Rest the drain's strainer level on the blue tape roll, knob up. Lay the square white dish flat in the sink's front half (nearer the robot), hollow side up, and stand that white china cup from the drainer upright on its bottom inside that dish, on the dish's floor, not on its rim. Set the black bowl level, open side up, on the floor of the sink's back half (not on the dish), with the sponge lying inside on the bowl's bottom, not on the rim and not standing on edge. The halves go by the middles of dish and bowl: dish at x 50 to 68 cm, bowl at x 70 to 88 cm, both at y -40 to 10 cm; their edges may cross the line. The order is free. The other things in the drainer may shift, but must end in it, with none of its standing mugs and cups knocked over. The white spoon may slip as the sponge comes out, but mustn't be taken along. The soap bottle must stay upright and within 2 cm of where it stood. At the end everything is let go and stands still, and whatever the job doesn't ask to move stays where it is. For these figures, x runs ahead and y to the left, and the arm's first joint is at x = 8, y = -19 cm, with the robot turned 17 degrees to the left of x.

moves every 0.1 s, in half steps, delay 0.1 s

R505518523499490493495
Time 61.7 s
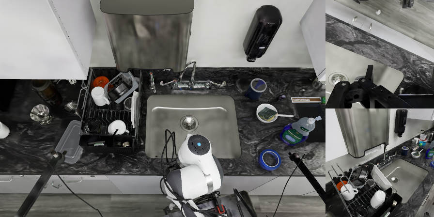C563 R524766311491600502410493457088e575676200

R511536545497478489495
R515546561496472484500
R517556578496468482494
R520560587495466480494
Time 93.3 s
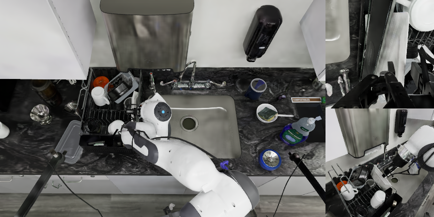C563 R470773383461583540408464484032e542671265

R477508525
R480504522
R481504518504502501468
R481506518504502501468
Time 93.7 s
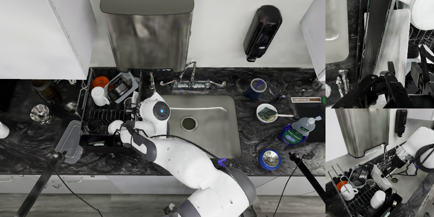C563 R469774384461583541408464484030e541672267

R484508515503502503472
R488508511501502501483
R493504507501502501493
R493506504499500501495
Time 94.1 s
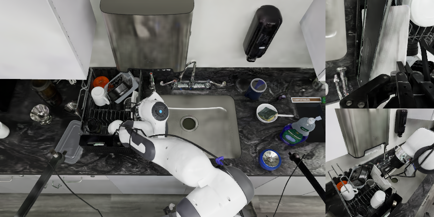C563 R468774386461582542408464484005e540673268

R493506504499500501495
R493506504499500501495
R493506504
R494506503
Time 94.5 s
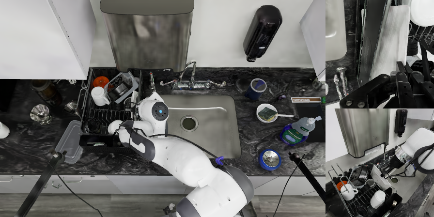C563 R468774386461581543408464484005e540673268

R494506503
R494506503
R494472503
R494438503
R494396497
R495358489
R495322472
R499348465
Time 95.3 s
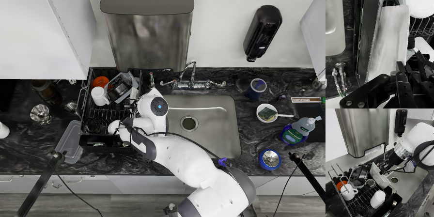C563 R467767388461582542408464484005e541672266

R501342452
R505340445
R515332444
R523368455
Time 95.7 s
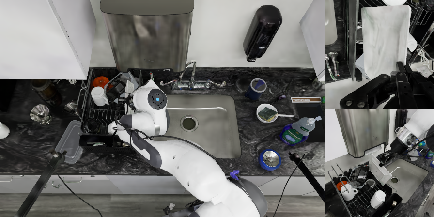C563 R464746384459581542409462483005e546669258

R529410467
R530454476499504496495
R530480485499504496495
R524488491
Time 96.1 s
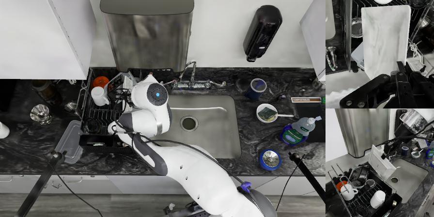C563 R465734380459581542409462483005e549667252

R516490490
R509492489
R503496489
R500498492
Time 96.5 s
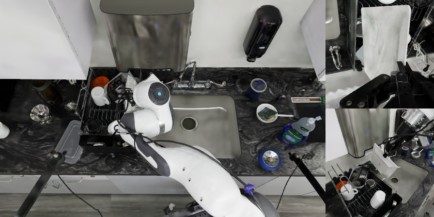C563 R467733380460581542408463484005e550666250

hold
hold
R499500504
R499500504
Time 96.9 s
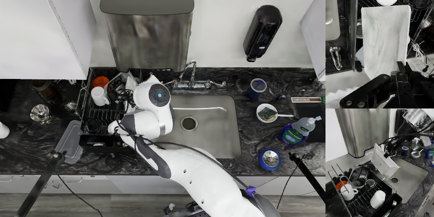C563 R467732378460581542408463484005e551666249

R499500504
R520500500491514503495
R543500495483528505495
R562500490474538508495
R574498484473542509495
R578496480470544509495
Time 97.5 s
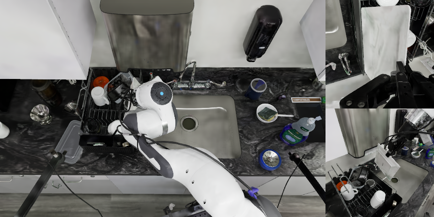C563 R472733378463584540409460499005e552666248

R578498477470546509495
R577498476469546511495
R575500477469546511495
R574502479470546512495
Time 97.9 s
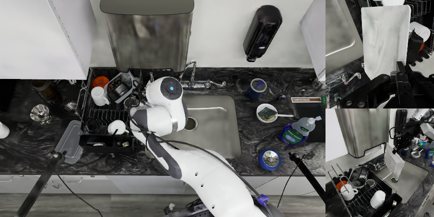C563 R484733376467588535414457526005e555666245

R574506481470546512495
R570512483470548512495
R568516484469546514495
R565524487469546514495
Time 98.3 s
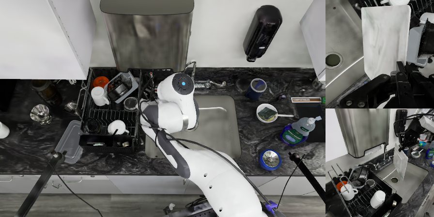C563 R497734374471591529427459555005e557665242

R564528488467546515495
R561536491467546515495
R558542494467546518495
R557550501467548518495
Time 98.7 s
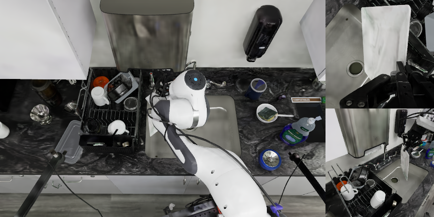C563 R507738372472593523442465573005e558665242

R554558507467548518495
R554566512467548518495
R551570515467546518495
R531552515476532515495
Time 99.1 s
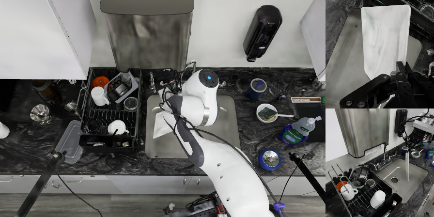C563 R518746372471594516464474589005e558665245

R529552516476534515495
R532554516474538517495
R521540513479530515495
R531548515476532515495
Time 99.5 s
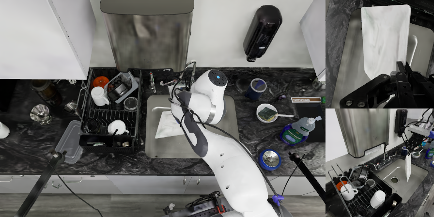C563 R525754373469595511481483597005e558666249

R535554516473536515495
R524542516477528514495
R529548519476532515495
R534550523474536517495
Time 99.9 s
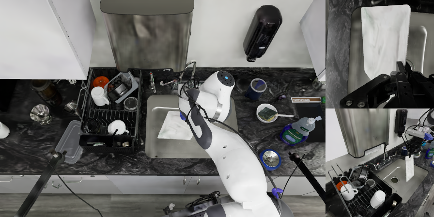C563 R533763374467594506498493600005e558667255

R524536522479530515495
R531544523477532517495
R535550525474536517495
R522538523479530515495
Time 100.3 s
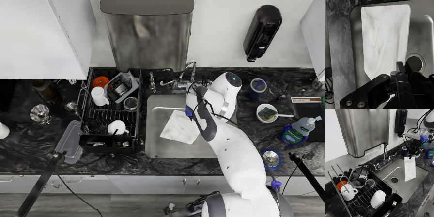C563 R539769375464593502513502599005e558668259

R528546526476534515495
R532550527474538517495
R536560526470544518495
R539568526469546519495
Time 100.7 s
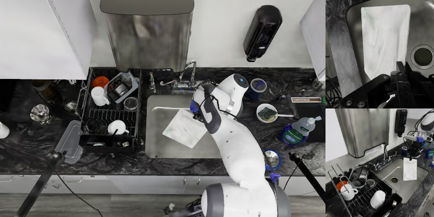C563 R545777376461592499529513595005e558670266

R536572523467548521495
R531574523467548521495
R524574522467548521495
R517574520467548521495
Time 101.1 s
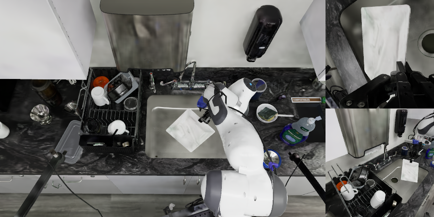C563 R553787376455589496549529582005e559674274

R511574517467548521495
R507574516469550522495
R501574513469550522495
R497576511469550522495
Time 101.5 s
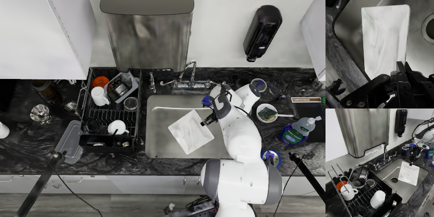C563 R556799376449586494564543564005e560678282

R493576507469550522495
R490576507469550522495
R489576505469550522495
R489578505469550522495
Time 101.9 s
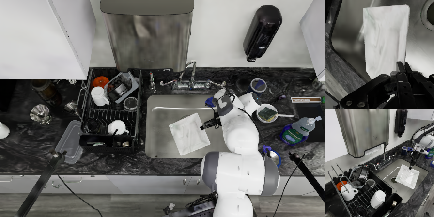C563 R557810375442581495574555539005e561683289

R490582504470548521495
R490588501471546519495
R490594501478538518495
R490598501484530515495
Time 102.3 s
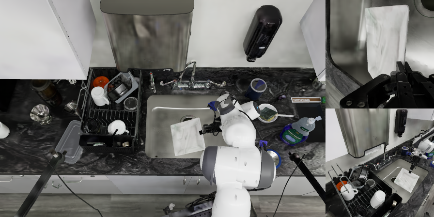C563 R557822372437577496576563514005e562689296

R491594503490524513495
R490596504496518510495
R490592507498514510495
R490586507501510507495
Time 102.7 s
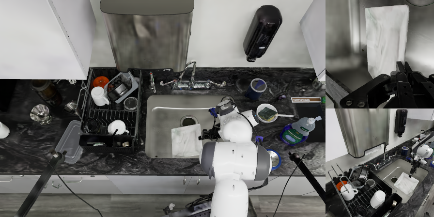C563 R557835369434575497575566502005e562696302

R491568511503508509495
R491558511506506509495
R491548514506506509495
R491544514506506509495
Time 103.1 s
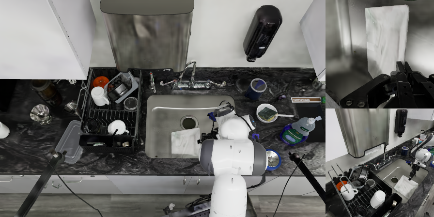C563 R557845368435575497576566500005e563701306

R491540514506506509495
R491532514506506509495
R491530514506506509495
R490528513507506507495
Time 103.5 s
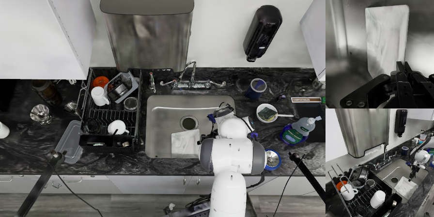C563 R557849368434575497575566499005e563704307

R491532511507504507495
R490538510507504507495
R491538508504504507495
R491536508504506507495
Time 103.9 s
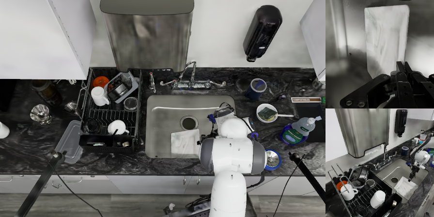C563 R557850368434575497575566500005e564705308

R491532508504504507495
R491530508504504507495
R490528510506504506495
R489526508506504506495
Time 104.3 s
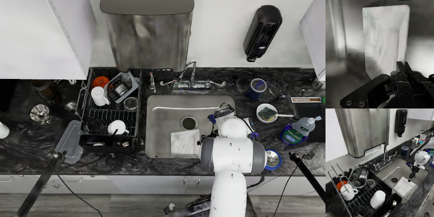C563 R557851368433575498575567500005e564706308

R493524507504504504495
R499518504
R503512503
R503510503
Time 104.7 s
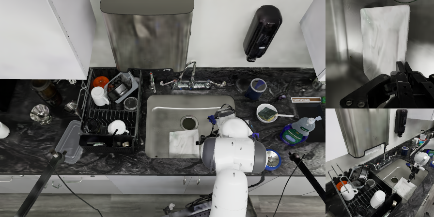C563 R555853369431572500572569499005e566707309

R501508501
R501508501
R504518501500500497514
R506526500500500497508
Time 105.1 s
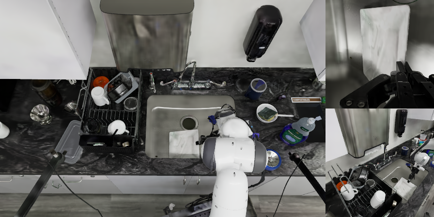C563 R555853369431572500572569500006e566708310

R513534499499500499511
R516530496
R537512498
R558496502
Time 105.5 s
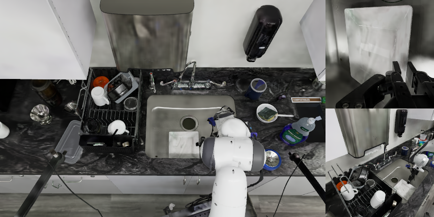C563 R558861369433574500574567499017e567712312

R555444502513496502509
R545396498525490500509
R514358495535484499512
R486330491542482498505
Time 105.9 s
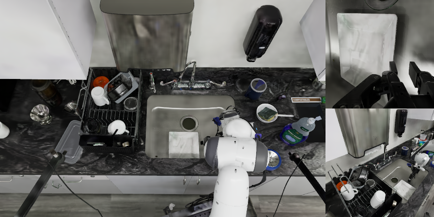C563 R566857372434575506575565509028e569710310

R478358483531488498500
R456368481534488495500
R440380481537486495500
R424382487544482494500
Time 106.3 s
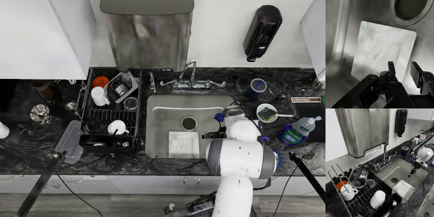C563 R564840376436575517576559527031e568697302

R418378490547482494500
R418374493550482494500
R421370493551482492500
R424370493551482492500
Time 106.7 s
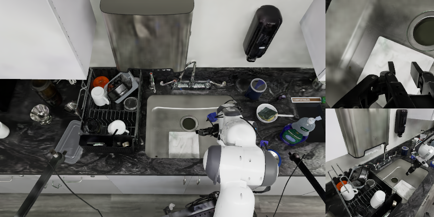C563 R554828380437572528575548545031e564688295

R424370493551482492500
R425372494551482492500
R425374494551480492500
R427376496551480492500
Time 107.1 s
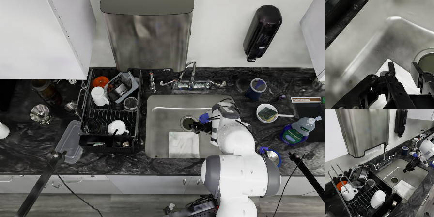C563 R542811384437565543572528564031e560679284

R427376496551480492500
R426376499551482492500
R426378499551482492500
R425380500551480492500
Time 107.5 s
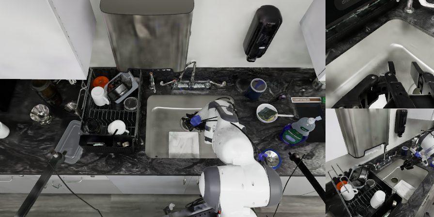C563 R533798388436557552567509574031e558675277

R424384502551480492500
R415392507551480492500
R409400513552480494500
R406416515548482495500
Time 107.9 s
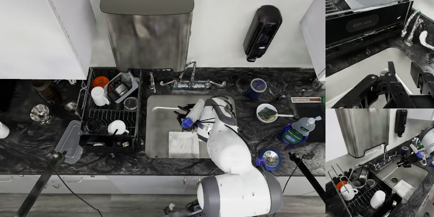C563 R521785392434547559560485579031e556672272

R406426521544482497500
R416438523538484499500
R417446530535486499500
R415456535537486501500
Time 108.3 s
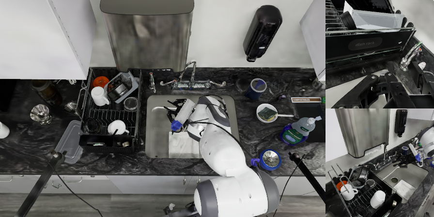C563 R509777395432538563553466578031e554672271

R409464541537484501500
R404472545535484502500
R404476548534484501500
R407478548534486501500
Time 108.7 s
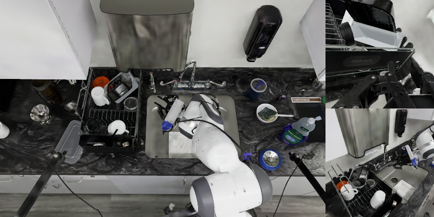C563 R494774401429528564546450574031e550675276

R424478540527488502500
R434476536524490502500
R444474532523490503500
R449472527521492505500
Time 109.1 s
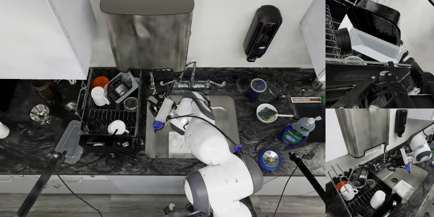C563 R485774406427524564542442570031e548678281

R453472523518492505500
R460474519515492505500
R466474516514492506500
R471474514514494506500
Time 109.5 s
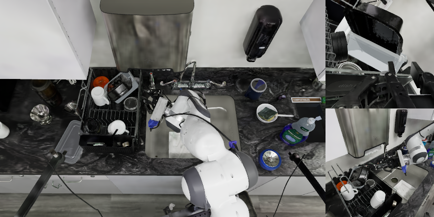C563 R479774409425521563540437567031e546681284

R474474511513494507500
R476474509511494506500
R474474508511494506500
R479472507511494506500
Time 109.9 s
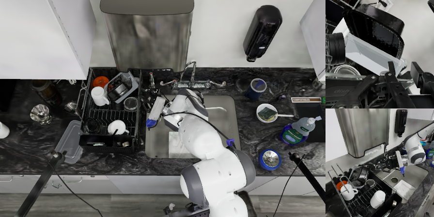C563 R477774411425519563538435565031e545682286

R482472504508494506500
R487474501507496507500
R492474500507496507500
R493474498507496507500
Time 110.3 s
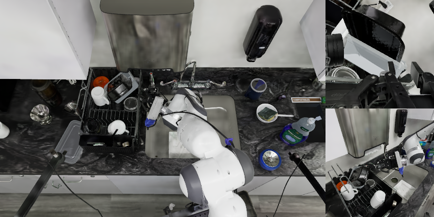C563 R475773411425518563538433564031e544683287

R493474498504496507500
R496478499503496506500
R499484499
R503490497
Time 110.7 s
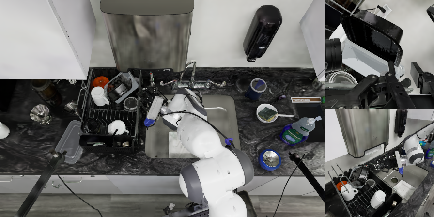C563 R474771412423514562539433563031e544683287

R503494497
R501496496
R500498494
R499498493
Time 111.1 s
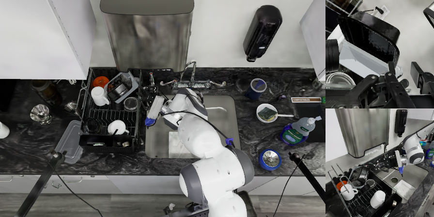C563 R474771412423514563539433563031e545683287

R499498493
R500498494
R501498496
R501500496
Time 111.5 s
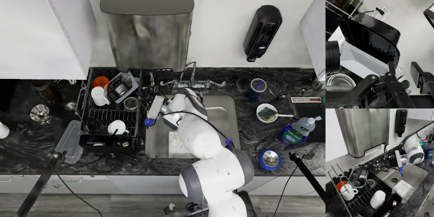C563 R474770412423514562539433564031e544683287

R501502496
R501504496
R501504496
R503502497
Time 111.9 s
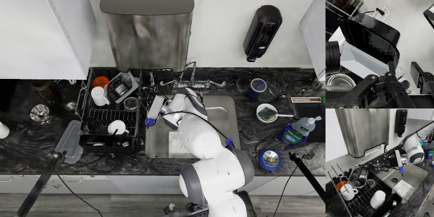C563 R474770412423514562539433564031e544683287

hold
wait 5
R483504517
R466508531
R451510544
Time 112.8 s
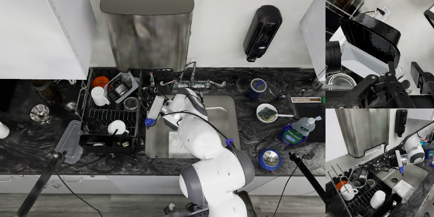C563 R474770411422514562538433564031e544683287

R441516557
R442522561
R447526560
R458528554
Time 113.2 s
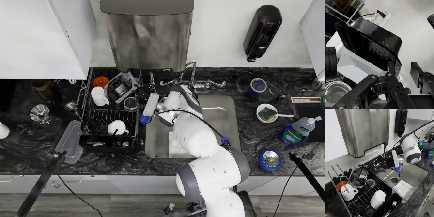C563 R467769415422514561537433564031e542685289

R464526549
R475522541
R482518534
R487514527
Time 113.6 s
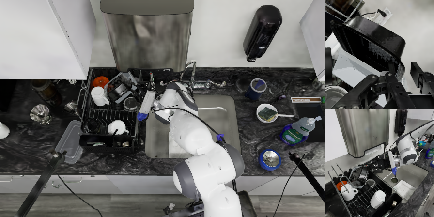C563 R464771418422515561537432564031e540688292

R488514522
R490514521497504500468
R490512518497504500468
R491510514499504501472
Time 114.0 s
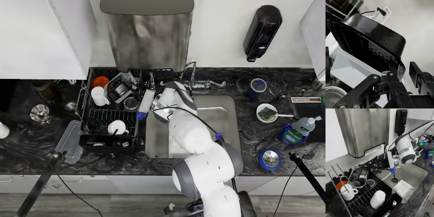C563 R463772420422515561537433564022e539690293

R496504510500502503483
R500502506501502501493
R503500503500502500495
R503500503500502500495
